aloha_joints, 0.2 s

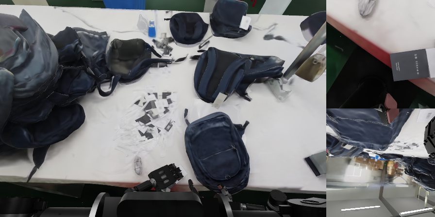R joints 106 -34 -152 -101 -24 -38 -34, 226 -287 176, 41 39 -82, 42 72 55, 112, tips -37 85 166, 51 207 225, 47 234 200, 47 253 168. L joints 86 104 131 74 164 31 33, 212 -7 63, -52 -58 -63, -79 4 61, 113, tips -33 -92 164, 47 -211 206, 45 -235 180, 35 -257 152. Camera 28 -8 1390, 49 1 -87, 1 -100 0
[1.499, 1.807, 2.281, 1.297, 2.854, 0.550, 0.577, 0.93, -0.033, -0.092, 0.164, 0.047, -0.211, 0.206, 0.045, -0.235, 0.180, 0.035, -0.257, 0.152, 1.845, -0.599, -2.650, -1.762, -0.413, -0.672, -0.601, 0.96, -0.037, 0.085, 0.166, 0.051, 0.207, 0.225, 0.047, 0.234, 0.200, 0.047, 0.253, 0.168]

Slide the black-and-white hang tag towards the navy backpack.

[1.505, 1.813, 2.279, 1.294, 2.858, 0.549, 0.575, 0.93, -0.032, -0.092, 0.164, 0.047, -0.211, 0.206, 0.045, -0.236, 0.180, 0.035, -0.257, 0.152, 1.845, -0.599, -2.650, -1.762, -0.413, -0.672, -0.601, 0.96, -0.036, 0.085, 0.166, 0.050, 0.207, 0.225, 0.047, 0.234, 0.200, 0.046, 0.253, 0.168]
